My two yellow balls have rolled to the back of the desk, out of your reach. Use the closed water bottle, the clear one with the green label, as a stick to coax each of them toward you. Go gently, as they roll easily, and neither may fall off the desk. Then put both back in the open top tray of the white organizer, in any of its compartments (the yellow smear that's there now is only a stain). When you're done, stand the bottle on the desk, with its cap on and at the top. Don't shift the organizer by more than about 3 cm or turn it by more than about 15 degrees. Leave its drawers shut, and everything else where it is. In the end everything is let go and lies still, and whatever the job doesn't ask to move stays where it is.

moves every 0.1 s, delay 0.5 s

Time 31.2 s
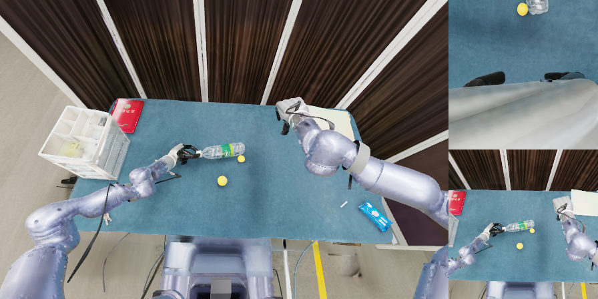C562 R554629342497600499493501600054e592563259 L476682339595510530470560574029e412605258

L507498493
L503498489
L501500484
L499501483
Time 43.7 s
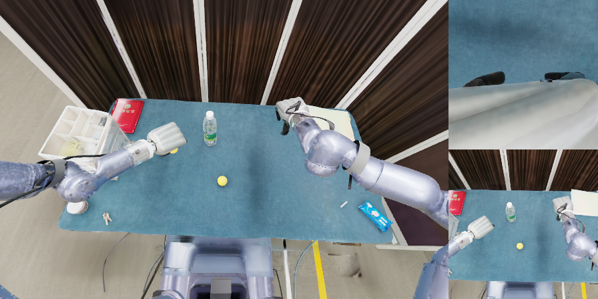C562 R554629342497600499493501600054e592563259 L455640323502600499572499569030e411539261

L475494501
L472498500500498500490
L467501500500497501490
L469501499
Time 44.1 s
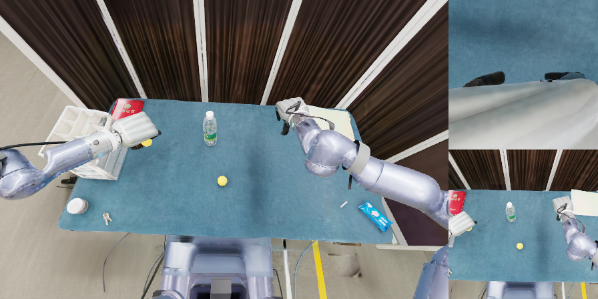C562 R554629342497600499493501600054e592563259 L436630324501600499569499572030e406532250

L470502499500498500490
L470503498500497500490
L471503498
L471503499500498500490
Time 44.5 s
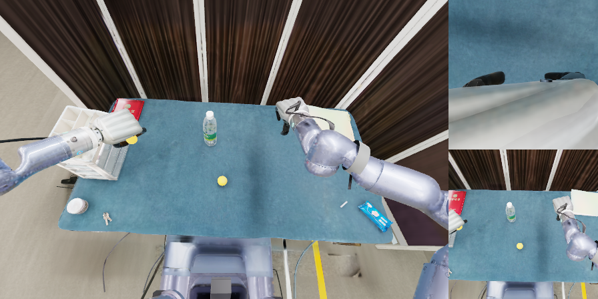C562 R554629342497600499493501600054e592563259 L425628324500600500568500574030e404531247

L470503499500498500490
L471503498500498500490
L470503498500498501490
L471503498499497500490
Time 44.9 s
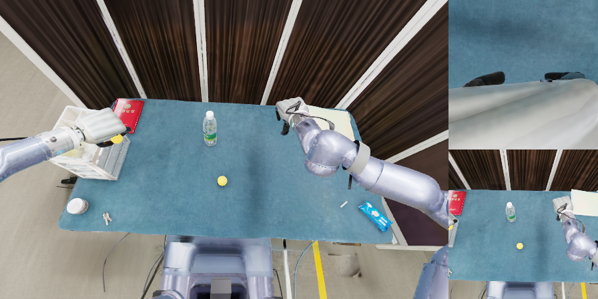C562 R554629342497600499493501600054e592563259 L413628324500600500565499576030e402533247

L471503498
L471503498500498500490
L471504497
L471504497500498500490
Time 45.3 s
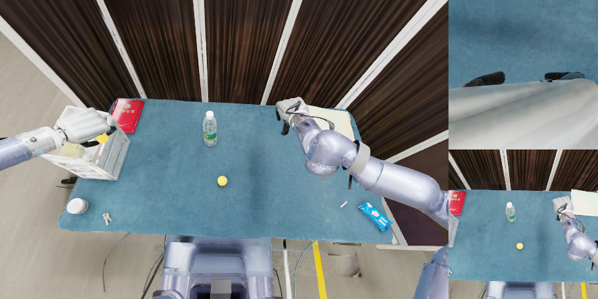C562 R554629342497600499493501600054e592563259 L401629325500600501563499578030e400536248

L474506497499498500490
L477509498499498500490
L485516498
L491523497
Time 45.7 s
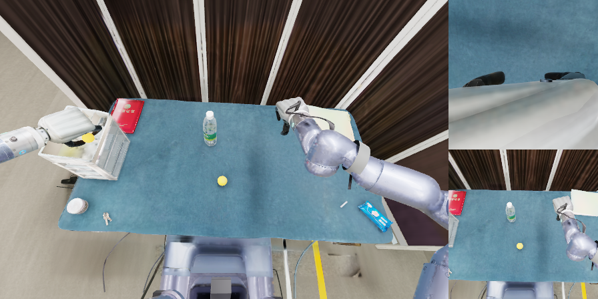C562 R554629342497600499493501600054e592563259 L389629325500600501560499580030e398541249

L497526498
L500526499
L501522499
L499519499
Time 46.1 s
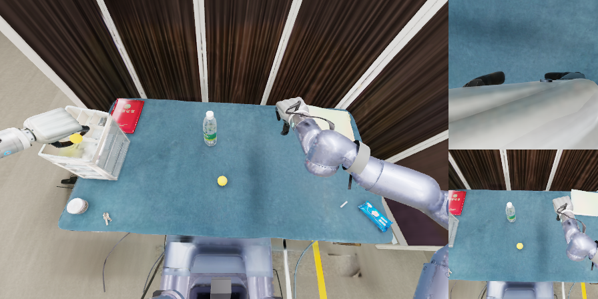C562 R554629342497600499493501600054e592563259 L379631325500600500558500582030e395547250

L499511499500499500520
L500504499500499500520
L499500500500499500517
L498499500500500500506
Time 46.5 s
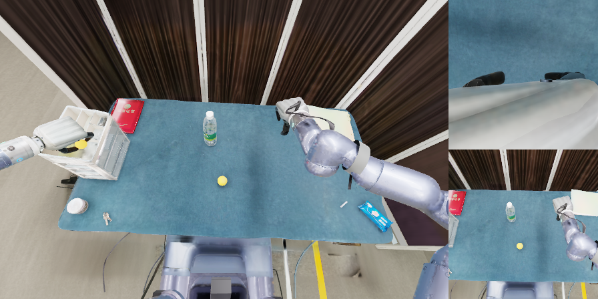C562 R554629342497600499493501600054e592563259 L378641325500600500558500581030e393555251

hold
hold
hold
L500484499
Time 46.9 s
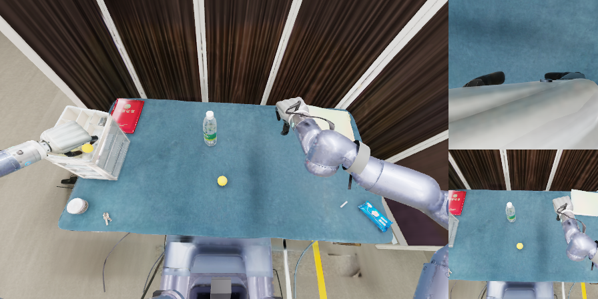C562 R554629342497600499493501600054e592563259 L378645324500600500558500582037e393558251

L500468499
L499456504502500501522
L500456503501500501522
L500473502501500500513
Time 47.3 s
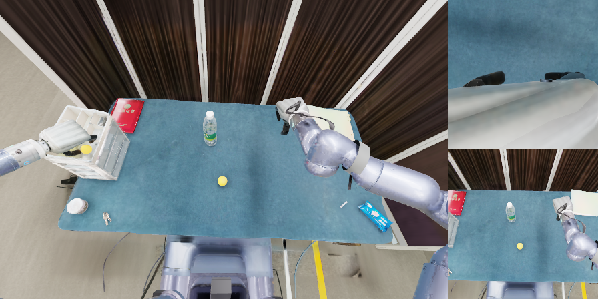C562 R554629342497600499493501600054e592563259 L378644325500600500558500582038e393557251

L500489503501501501505
hold
hold
hold
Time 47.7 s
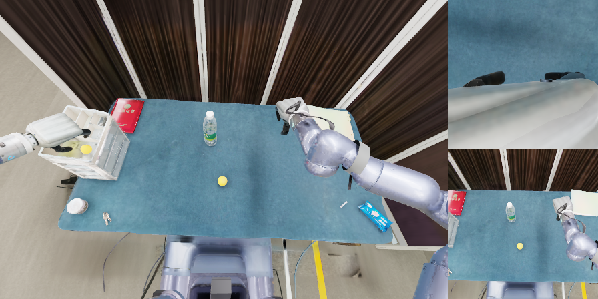C562 R554629342497600499493501600054e592563259 L378633324501600499557500582051e394550250

hold
hold
hold
hold
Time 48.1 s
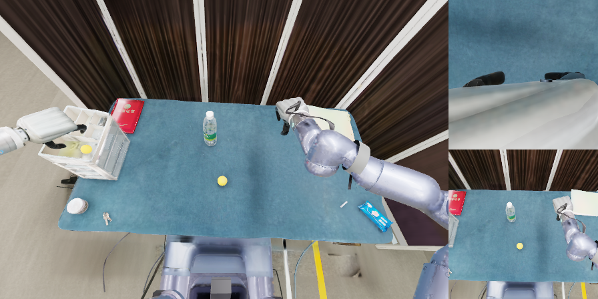C562 R554629342497600499493501600055e592563259 L378629324500600500557500582056e396546250

L506503504501501499500e500503502
L523511514502504498500e503508510
L549523527503509497500e508516520
L577534536504513495500e514523530
L601542537504516494500e522529537
L620547531503518494500e532532541
L633551519502519495500e542533542
L639553502500520497500e552533539
L638554482498521499500e558532533
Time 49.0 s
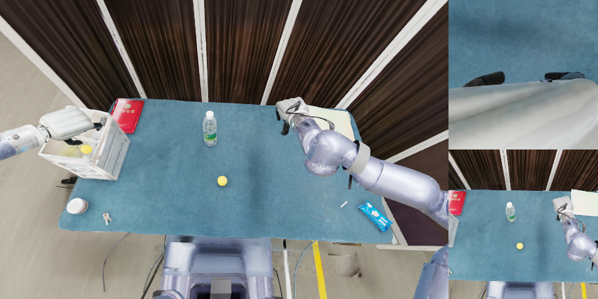C562 R554629342497600499493501600055e592563259 L391635332502600504564496577056e398550255

L629552464497521502500e562529525
L613550450496520504500e561526517
L593545444496518505500e557523510
L570538446497516505500e548519504
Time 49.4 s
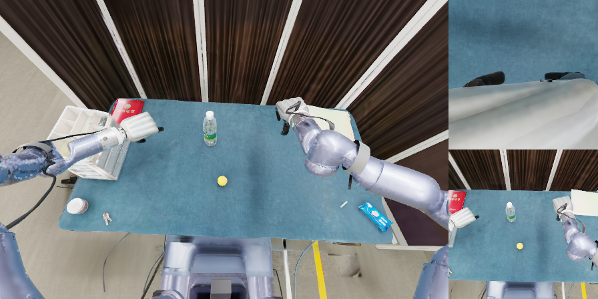C562 R554629342497600499493501600055e592563259 L431651342508599508579489560056e409561269

L548529454497512505500e536514500
L526518471498507504500e522508499
L510507488499503501500e509503499
L502502498
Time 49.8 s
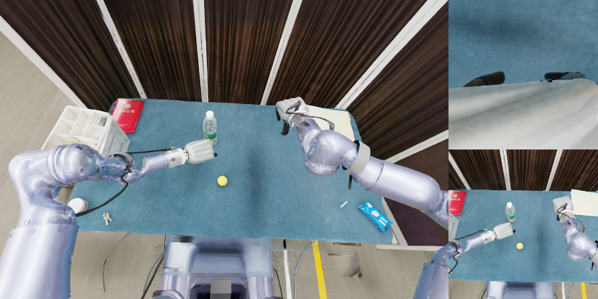C562 R554629342497600499493501600055e592563259 L486673327506600504594493532056e435574279

hold
hold
hold
hold
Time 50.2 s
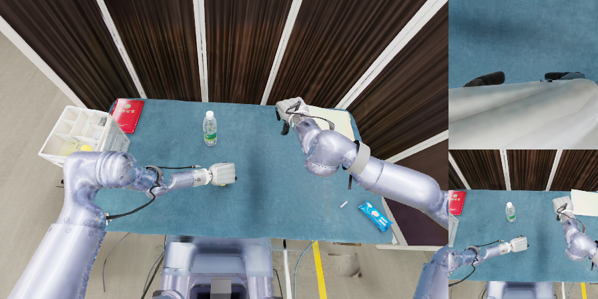C562 R554629342497600499493501600055e592563259 L503683311500600500598500518056e448579279

L499513500
L499526500500499500500
L498523497
L499516496499500501496
L500513500
L499510499500500500460
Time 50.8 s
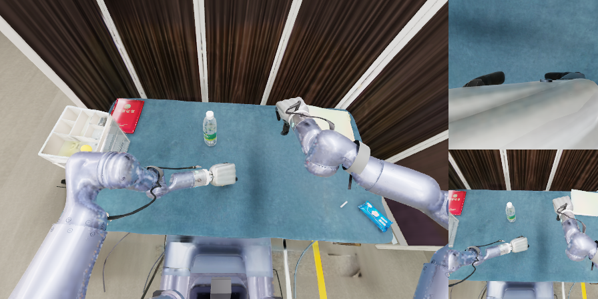C562 R554629342497600499493501600055e592563259 L503684311500600501598499517056e449580279

L498505498500500500460
L499501499500500500465
L499501499500500501465
L499501499500500501465
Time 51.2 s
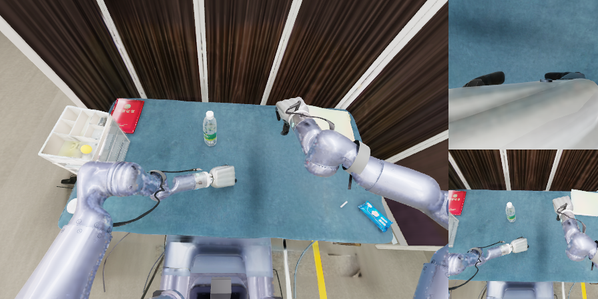C562 R554629342497600499493501600055e592563259 L503691311500600501598500518056e449587278

L499484499
L499466499
L502471505
L502487507
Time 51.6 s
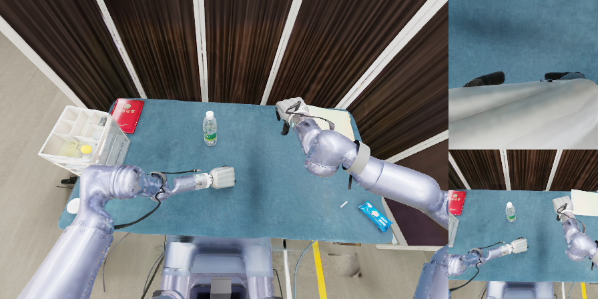C562 R554629342497600499493501600055e592563259 L503693311501600501598499518039e449588277

L500498501
hold
hold
L501499502
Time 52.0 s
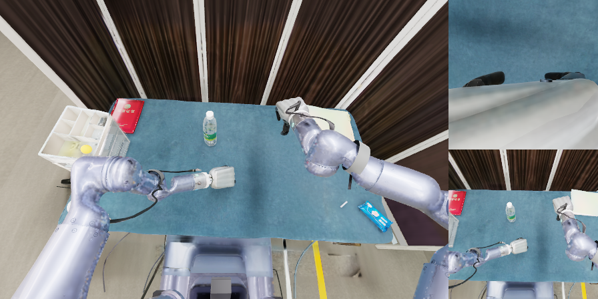C562 R554629342497600499493501600055e592563259 L502687310499600500598501518039e448582279

hold
hold
hold
hold
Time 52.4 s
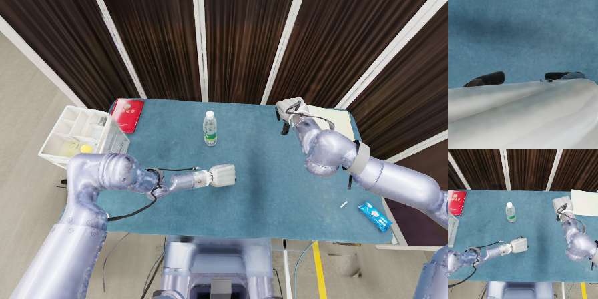C562 R554629342497600499493501600055e592563259 L503685311500600500598500518039e448580279

L480487501500492500490
L460475503500484500490
L450468507499480499490
L450467507499480499490
L450468507500480499490
L449468507501480499490
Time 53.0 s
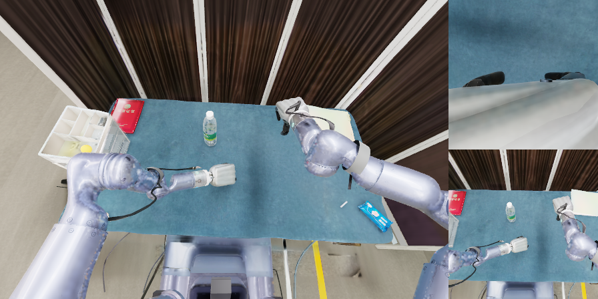C562 R554629342497600499493501600055e592563259 L502684311499600501598501519039e447579279

L448468506500480500490
L448468506500480500490
L449468507501481500490
L449468506501481500490
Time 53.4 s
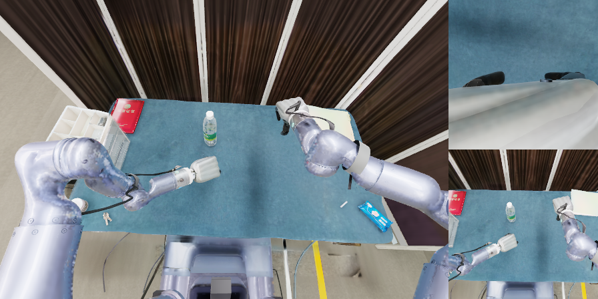C562 R554629342497600499493501600055e592563259 L484672312499600500590501543039e438567280

L449468505501480500490
L449468505501480500490
L449468505500480500490
L449468505500481500490
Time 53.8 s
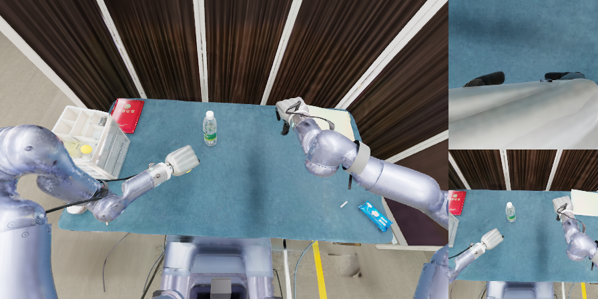C562 R554629342497600499493501600055e592563259 L464660314500600499575501566039e429555276

L450467506501481500490
L449467505501481501490
L450467505501481501490
L451467505500481500490
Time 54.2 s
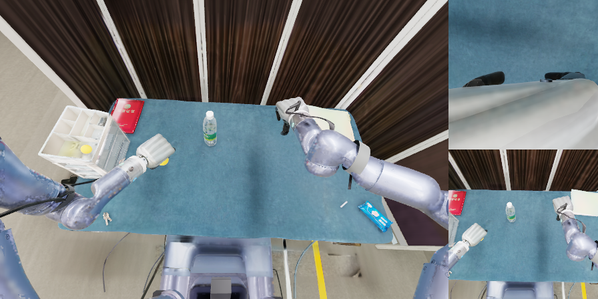C562 R554629342497600499493501600055e592563259 L444648316500600499555500584039e422543269

L458473504500484500490
L464477504501486500490
L471483502501488500490
L470488503501487500490
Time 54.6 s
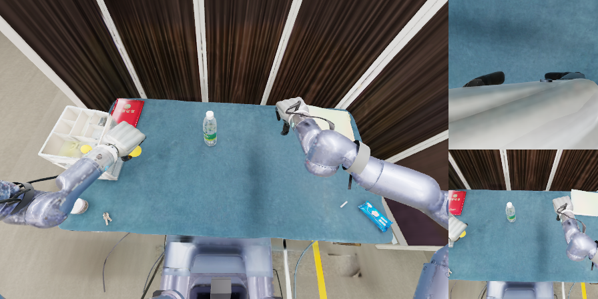C562 R554629342497600499493501600055e592563259 L423635318500600499530501595039e419530259

L468494503500486500490
L468500503500485500490
L471504503500486500490
L472507502499486500490
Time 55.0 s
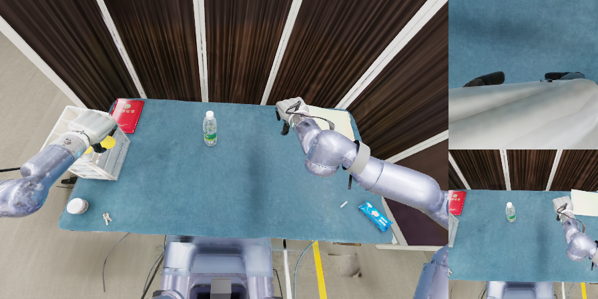C562 R554629342497600499493501600055e592563259 L407625320500600499508501600039e419522251

L472507502499486500490
L472507502500486500490
L472507501500486500490
L472507501500486500490
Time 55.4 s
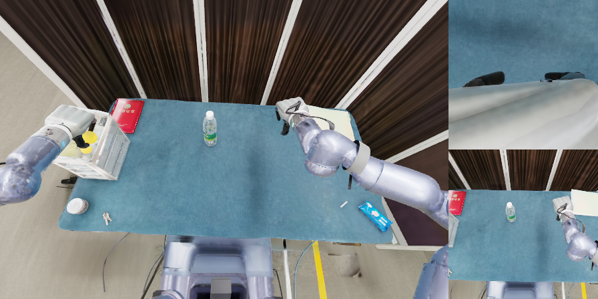C562 R554629342497600499493501600055e592563259 L394623322500600500488500599039e421522251

L473507502500486500490
L473508502500486500490
L474509502499486500490
L479514501499489500490
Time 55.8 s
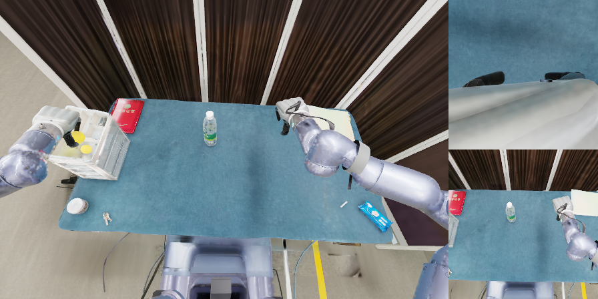C562 R554629342497600499493501600055e592563259 L383626323500600500468500595039e424525257

L486517501499493500490
L492514498499496500490
L495513497
L498513499
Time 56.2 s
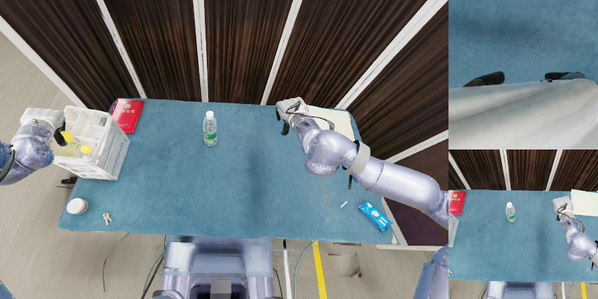C562 R554629342497600499493501600055e592563259 L371628324500600500450500586039e428530264

L498513499
L498511500
L498509499
L499508499
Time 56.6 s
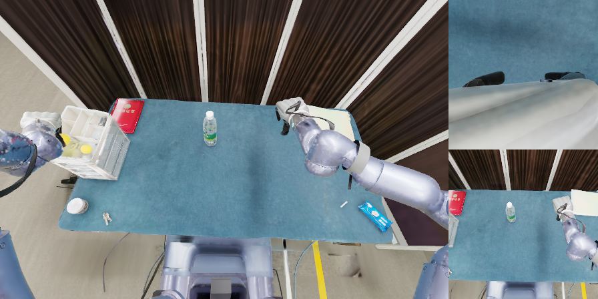C562 R554629342497600499493501600055e592563259 L366633324500600499442501582039e431536269

L499508500
L499508500
L498507499
L498504499
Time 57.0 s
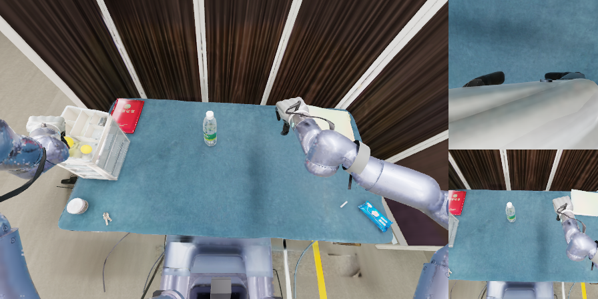C562 R554629342497600499493501600055e592563259 L366638324500600499442501581039e430540271

hold
hold
hold
L499500500500500500518
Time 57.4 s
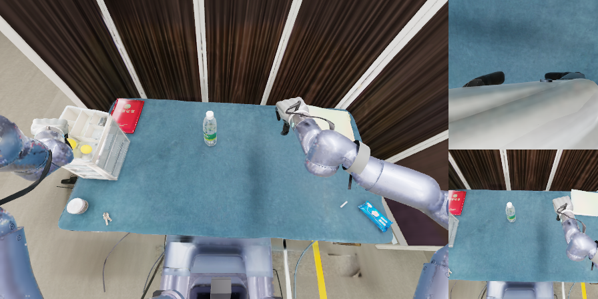C562 R554629342497600499493501600055e592563259 L366641324500600499442501582039e430542272

L500500500500500500518
L500500500500500500516
L500500500500500500506
L500500500500500500505
hold
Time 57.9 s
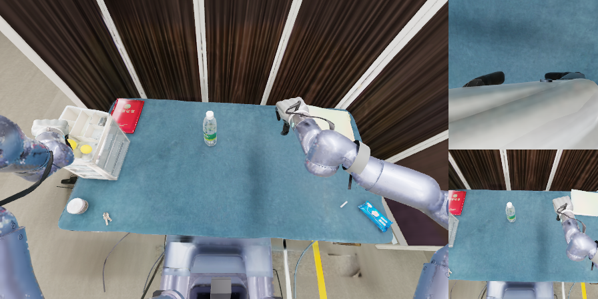C562 R554629342497600499493501600055e592563259 L366641324500600499442501581039e430543272

hold
L501482498
L501464497
L502454492501500500507
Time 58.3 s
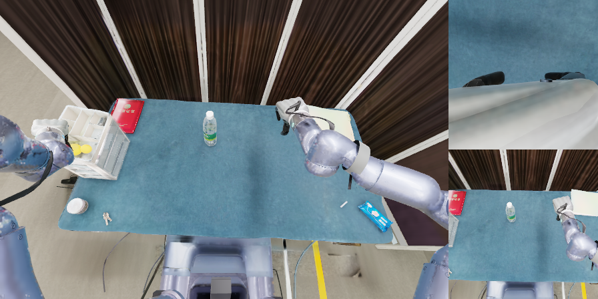C562 R554629342497600499493501600055e592563259 L366641324500600499442500582044e430543272

L505456483501500499507
L507461473501500499510
L508462470502500500509
L506477482501500500506
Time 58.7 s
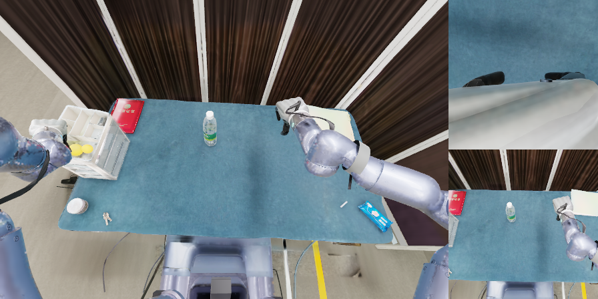C562 R554629342497600499493501600055e592563259 L366638323500600498442501581045e430539270

L503490497
L502498501
hold
hold
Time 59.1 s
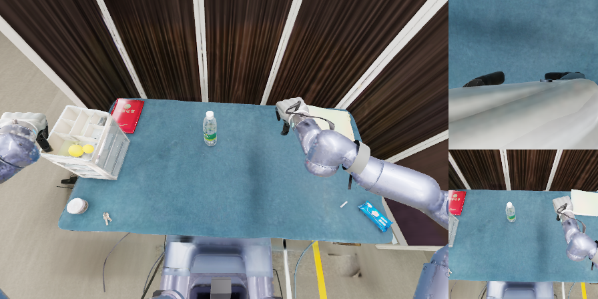C562 R554629342497600499493501600055e592563259 L367621314500600498442501581052e431525260

hold
hold
hold
hold
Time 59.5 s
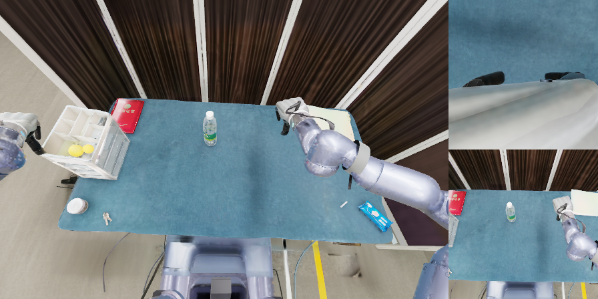C562 R554629342497600499493501600055e592563259 L368617312500600499442501581053e432520255

hold
hold
hold
hold
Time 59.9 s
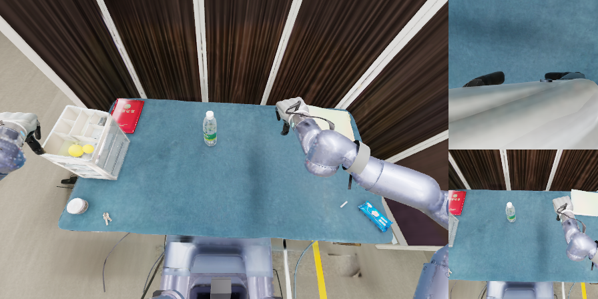C562 R554629342497600499493501600055e592563259 L368617311500600499442501581053e432520255

hold
hold
hold
hold
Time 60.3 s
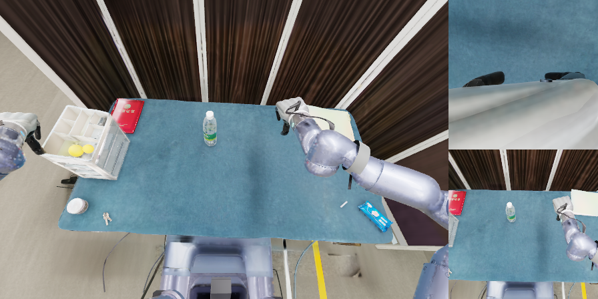C562 R554629342497600499493501600055e592563259 L368617311500600499442501581053e432520255

done
